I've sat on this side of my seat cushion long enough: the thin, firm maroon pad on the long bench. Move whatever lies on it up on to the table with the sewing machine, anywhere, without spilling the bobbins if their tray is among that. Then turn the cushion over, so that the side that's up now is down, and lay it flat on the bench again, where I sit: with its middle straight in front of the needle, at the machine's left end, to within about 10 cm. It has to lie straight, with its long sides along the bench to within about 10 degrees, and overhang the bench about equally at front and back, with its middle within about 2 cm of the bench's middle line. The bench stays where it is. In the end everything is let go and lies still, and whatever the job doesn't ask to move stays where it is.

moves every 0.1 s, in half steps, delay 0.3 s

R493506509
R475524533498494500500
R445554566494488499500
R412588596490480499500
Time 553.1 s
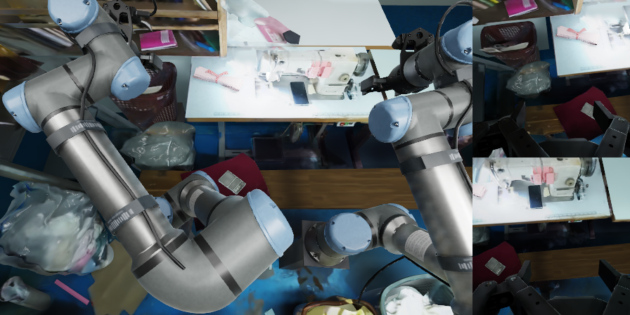C562 R605643376505590544600497494088 L430636391501587549599504490088

R380620614488476499500
R356652616486472498500
R332684605485470496500
R316712583483466496500
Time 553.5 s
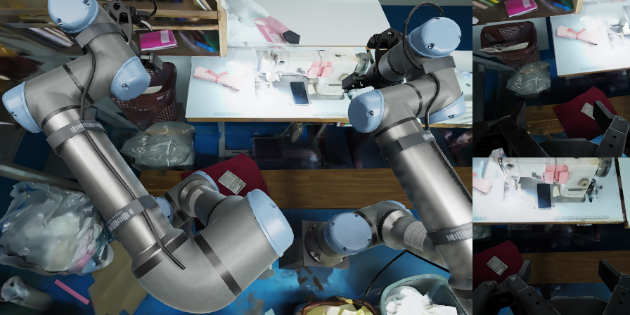C562 R591657392501592540600497505088 L430636391501587549599504490088

R309734553483464496500
R313748519481462494500
R323754483483462492500
R344750451483464492500
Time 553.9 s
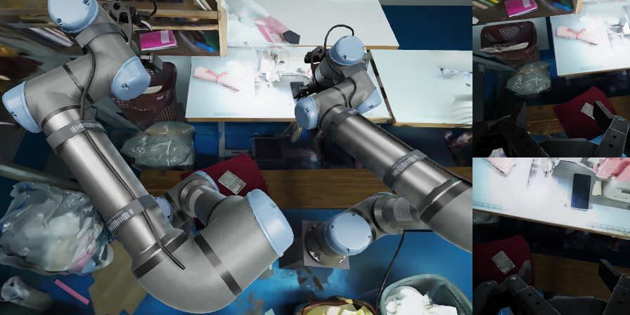C562 R559694408496595531597496526088 L430636391501587549599504490088

R369740424483466492500
R397720407485468492500
R423694400487470493500
R447664403489474493500
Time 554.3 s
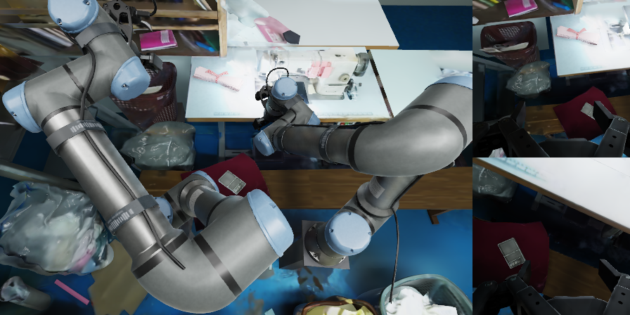C562 R529739402495598519588495547088 L430636391501587549599504490088

R469630415491478493500
R482594432493484495500
R493556456496490496500
R498524480
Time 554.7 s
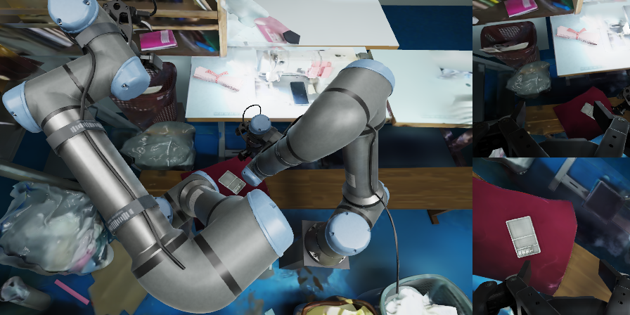C562 R518771384497599511578496562088 L430636391501587549599504490088

R500506496
hold
hold
hold
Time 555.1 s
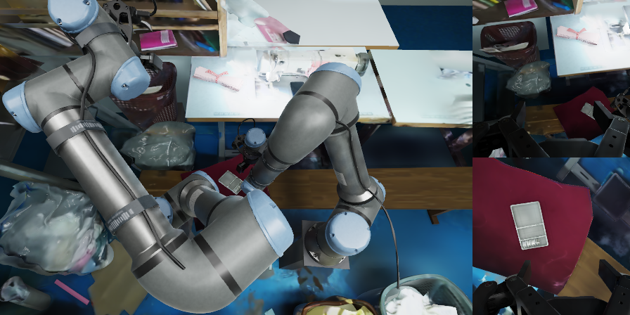C562 R517778379498600509576496565088 L430636391501587549599504490088

R484518502498496500500
R447564508494488499500
R405622510490478497500
R386664506487474495500
R401668497487474495500
R435626493492482497500
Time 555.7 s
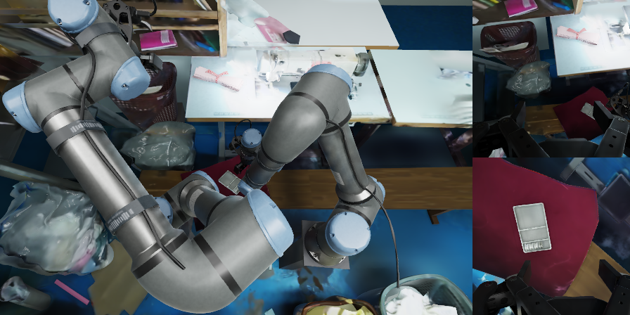C562 R508788380498600506571497570088 L430636391501587549599504490088

R471562495496490498500
R492516497
hold
hold
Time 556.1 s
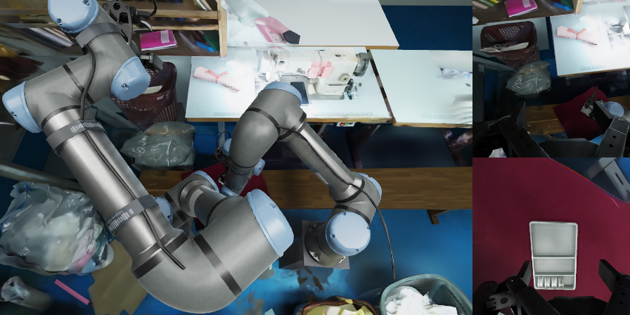C562 R495812380500600500562500579088 L430636391501587549599504490088

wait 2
R501508494
R503516488
R506522483
R508522483500502498500
R508522483
R506524483
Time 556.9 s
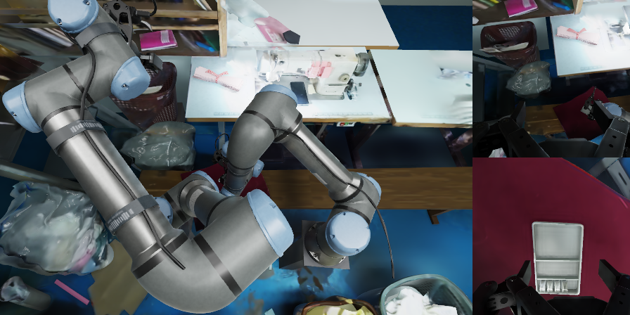C562 R495814378500600500561500579088 L430636391501587549599504490088

R505526489
R504526496
R502518500
R500516500
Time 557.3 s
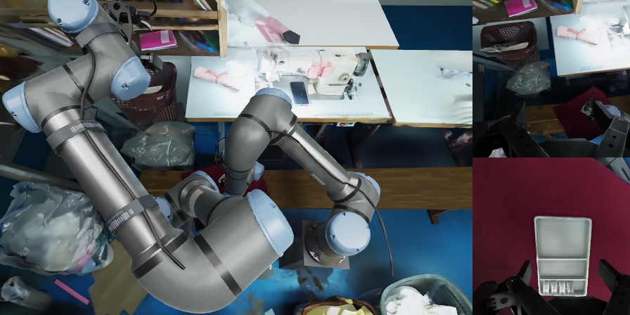C562 R496818375500600500562500578088 L430636391501587549599504490088

R500516500
R500518500
R500516500
R500516500
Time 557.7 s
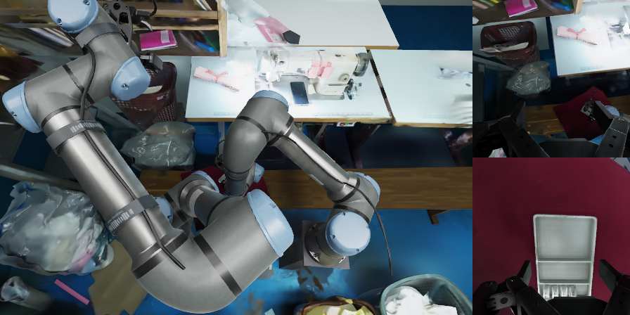C562 R496821375501600500562500578088 L430636391501587549599504490088

R500512500
R502506502
hold
R500502502500502500480
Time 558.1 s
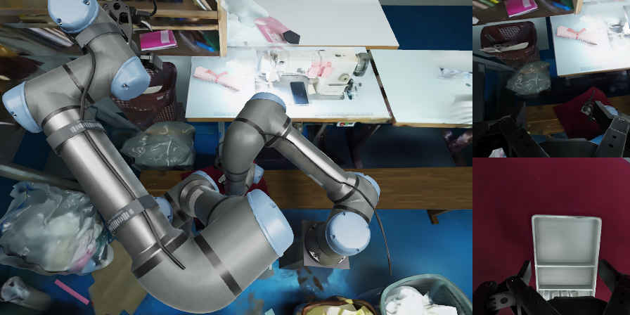C562 R496824375501600500562500578088 L430636391501587549599504490088

R500502502500502500480
R502502500500502500481
R502500500500500500488
R502500500500500500488
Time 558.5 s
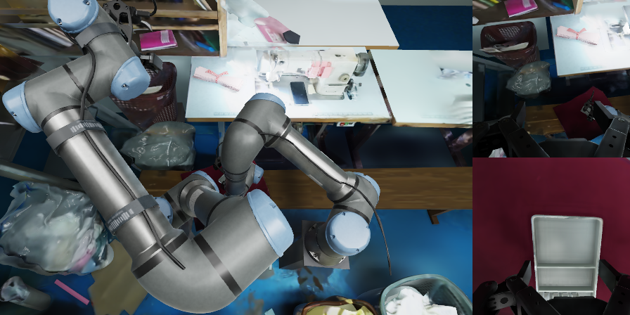C562 R496824375500600500563500578080 L430636391501587549599504490088

R502500500500500500488
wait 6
R500488500
R500476500
R498466500
R496464502
R496476502
R496488502
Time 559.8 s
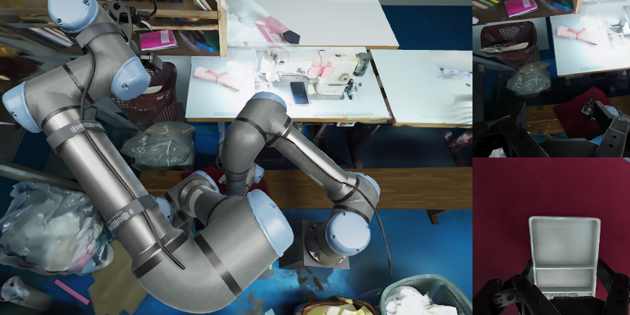C562 R496821375501600500563500578080 L430636391501587549599504490088

hold
hold
hold
hold
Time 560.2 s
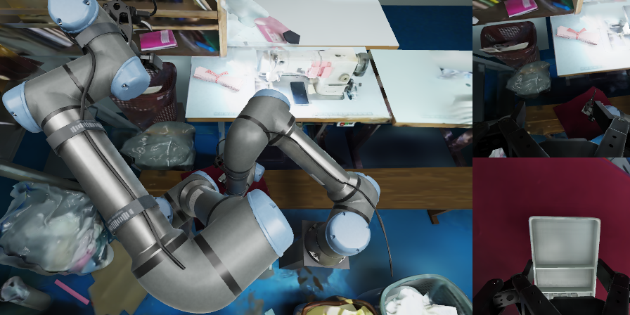C562 R496818375500600500563500578080 L430636391501587549599504490088

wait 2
R495494507500498500490
R483476524500492500490
R463450550500482500490
R448420576500474500490
R440390595500468502490
R442362609500466502490
R448338614500462500490
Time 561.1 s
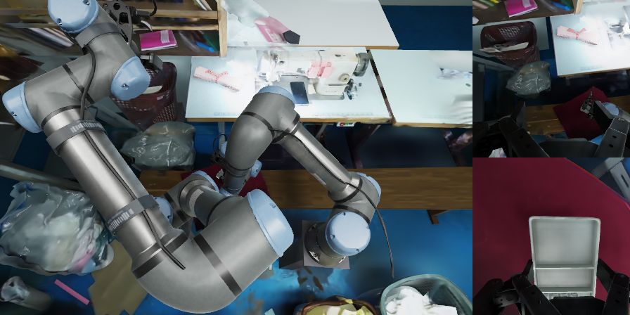C562 R490811383501600500555500583080 L430636391501587549599504490088

R460320611500462500490
R475312601500462500490
R489318588500466500490
R500338570500470500490
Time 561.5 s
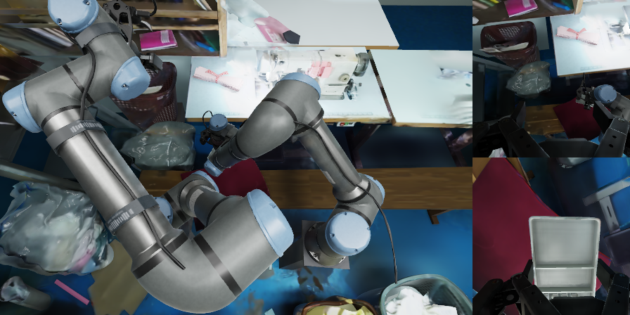C562 R481783403501600500534500594080 L430636391501587549599504490088

R507370549500476500490
R507416529500486502490
R503462512500494500490
R500492502
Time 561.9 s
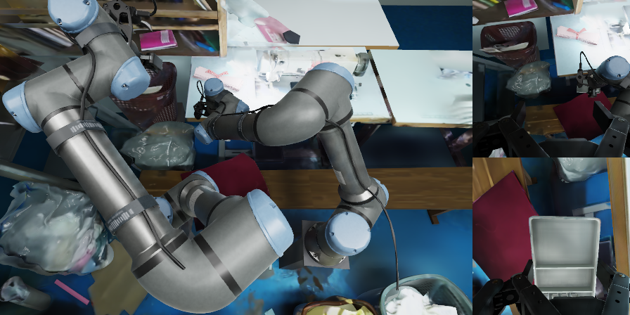C562 R480752417501600500515500599080 L430636391501587549599504490088

hold
hold
hold
R504502522500498500490
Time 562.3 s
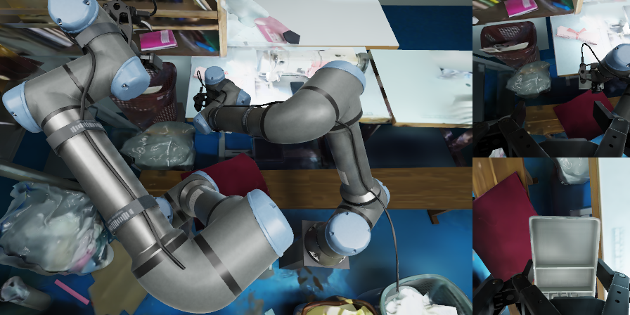C562 R481747419500600500513500599080 L430636391501587549599504490088

R518504576500492500490
R544506642500484500490
R570510679500480500490
R581510672500482500490
R568510621500488500490
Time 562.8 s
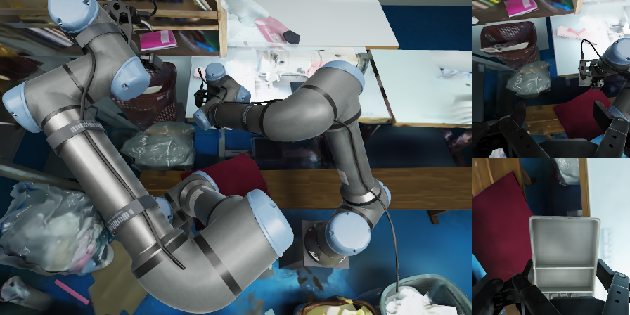C562 R483747430500600500508500600080 L430636391501587549599504490088

R534508555500494500490
R511506513
R502504500
R502504500
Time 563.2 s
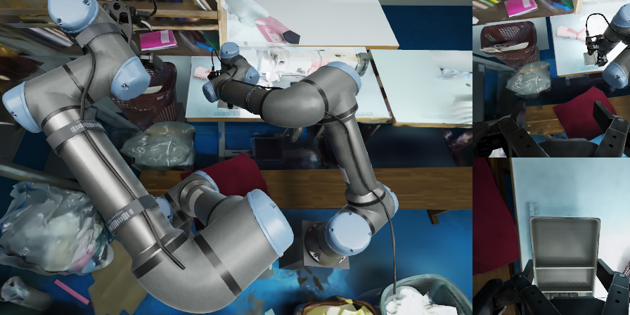C562 R495748454500600500499500600080 L430636391501587549599504490088

R502504500
R502504500
R502504500
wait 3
R500510500
R500518500
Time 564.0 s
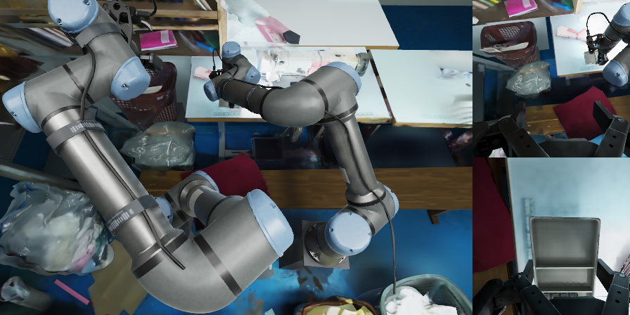C562 R495749455500600500499500600080 L430636391501587549599504490088

R500524500
R500524498
R500522498
R500520498
R500512500
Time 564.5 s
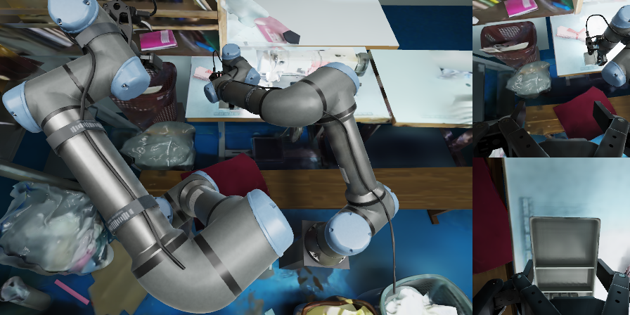C562 R495752455500600500499500600080 L430636391501587549599504490088

R500506500
R500500500500500500514
R498500500500500500508
R498500500500500500508
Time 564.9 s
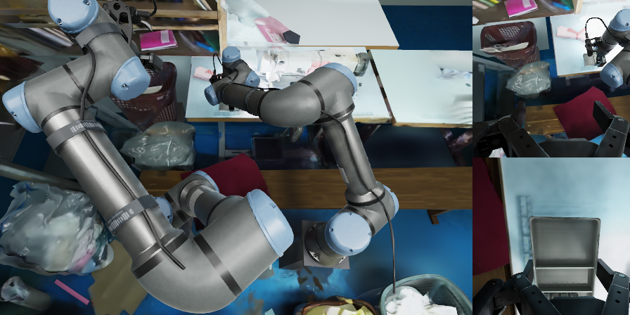C562 R495755454500600500499500600080 L430636391501587549599504490088

hold
hold
hold
hold
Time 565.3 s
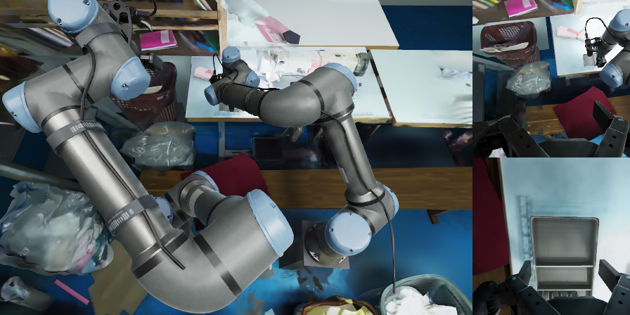C562 R495755454500600500499500600088 L430636391501587549599504490088

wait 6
R500488500
R500476500
R500464500
R500460502
R500460502
R500462502
R498472502
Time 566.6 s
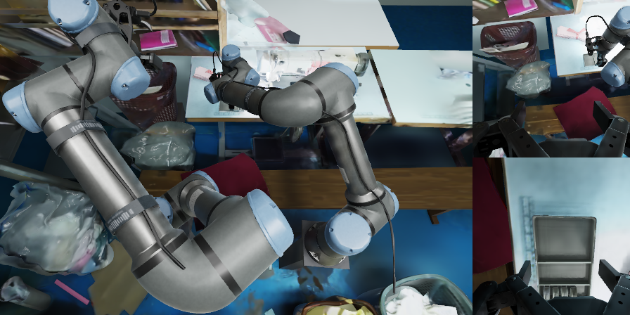C562 R495751454500600500499500600088 L430636391501587549599504490088

R500484502
R500494502
R500494500
R500494500
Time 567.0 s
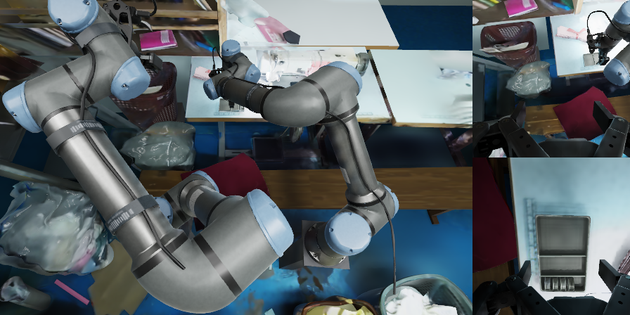C562 R495747454500600500499500600088 L430636391501587549599504490088

R500494500
hold
hold
hold
hold
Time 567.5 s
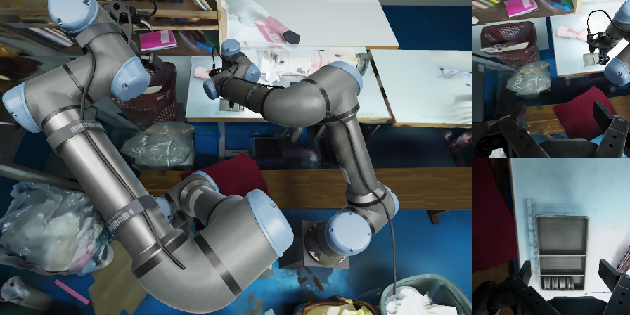C562 R495746454500600500499500600088 L430636391501587549599504490088

L483512508496496498500
L438546525487486495500
L374596544475472493500
L322648550465460490500
L293692541458452488500
L291720519454450487500
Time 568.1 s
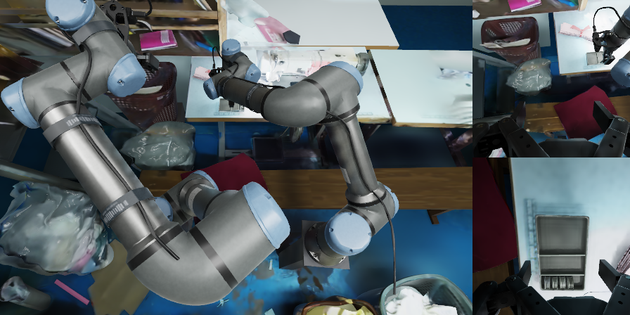C562 R495746454500600500499500600088 L420643395500590543600502498088

L306728495455452489500
L338714473458458488500
L379678465467466492500
L428618470477478494500
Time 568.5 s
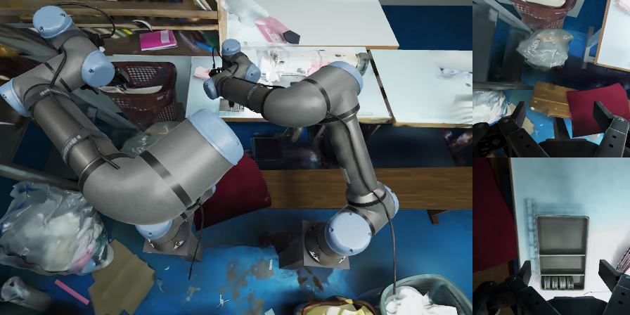C562 R495746454500600500499500600088 L383681400498599516596498528088

L470554485490490499500
L494514497
L498502500
hold
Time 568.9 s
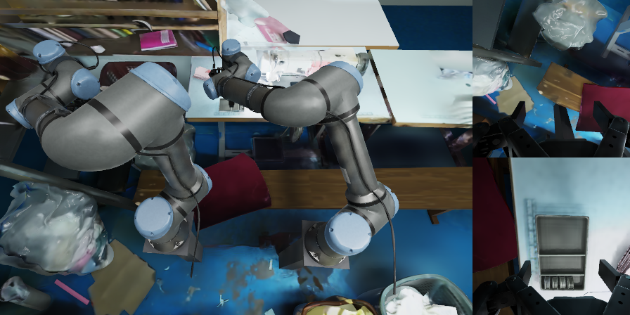C562 R495746454500600500499500600088 L367705395500600500590500543088

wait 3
R495500494
R485498477500502500500
R470494449500506500500
R455490418502510500500
R446488391504512500500
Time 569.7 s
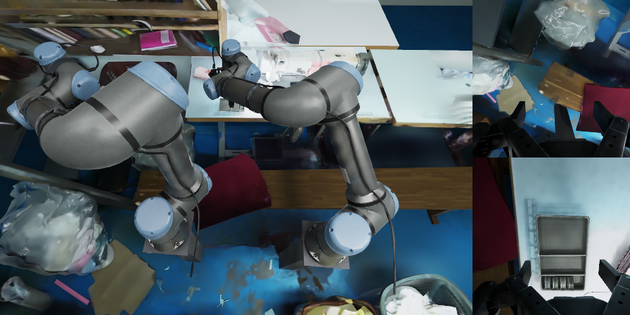C562 R494746453500600500499500600088 L367705395500600500590500543088

R443488367504514502500
R449488345504516502500
R457490326504518504500
R469490312504520504500
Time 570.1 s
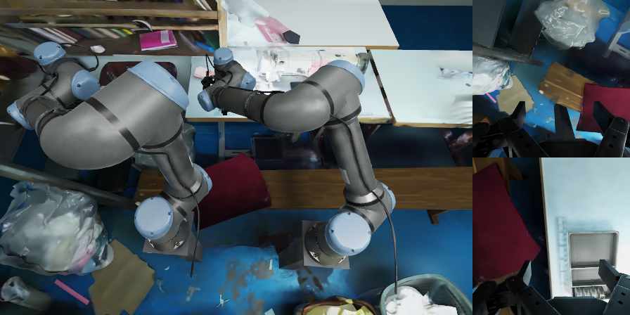C562 R485744435500600502506498600088 L367705395500600500590500543088

R486494302505520506500
R504496300505522506500
R524500300505522506500
R542502310503522506500
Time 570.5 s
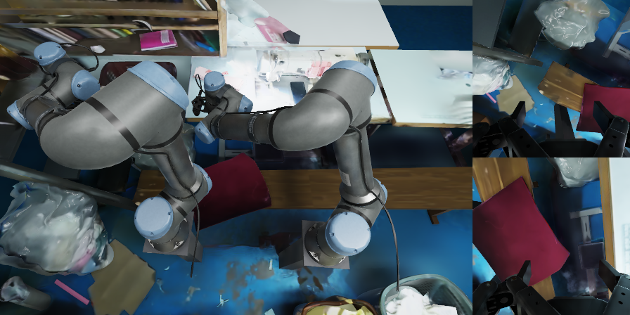C562 R479742401498600504519496598088 L367705395500600500590500543088

R559508321503520506500
R573512337501520508500
R583514354501520508500
R585514376501518508500
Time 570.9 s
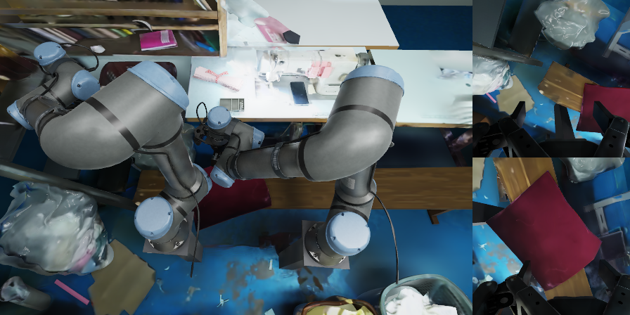C562 R486743366495600507532495595088 L367705395500600500590500543088

R583514396501516506500
R578514419500514504500
R566514438498512504500
R552512456498508504500
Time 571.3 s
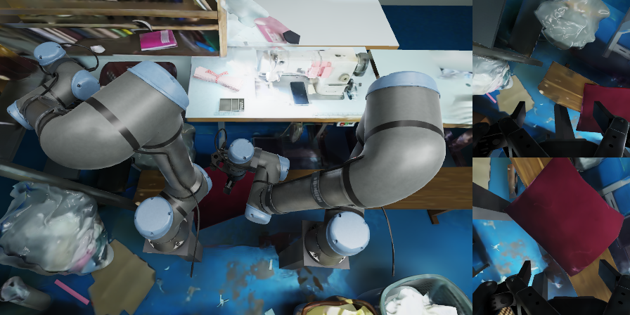C562 R501745341491599509543496590088 L367705395500600500590500543088

R531508474
R513502491
hold
hold
